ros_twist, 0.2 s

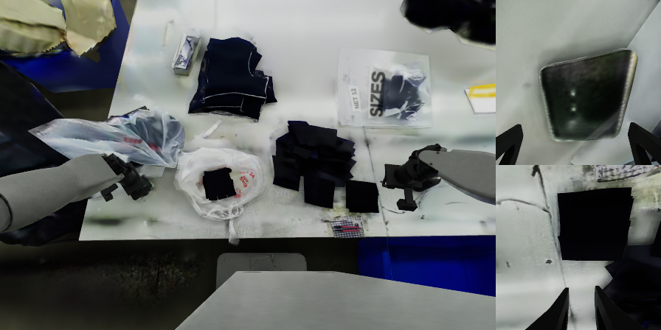R 392 -396 165, 1 0 -100, 11 99 0, 21. L 422 494 44, 2 2 -100, 77 64 3, 88. Base. Head 0 69. Camera 159 62 955, 36 1 -93, 0 -100 -1

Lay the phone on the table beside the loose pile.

right_twist: {linear: {x: 0.000, y: 0.000, z: 0.000}, angular: {x: 0.00, y: 0.00, z: 0.00}}
right_gripper: {position: 0.022}
left_twist: {linear: {x: 0.025, y: 0.064, z: 0.042}, angular: {x: 0.05, y: -0.06, z: 0.07}}
left_gripper: {position: 0.090}
cmd_vel: {linear: {x: 0.000, y: 0.000}, angular: {z: 0.00}}
head: {pan: 0.00, tilt: 0.00}
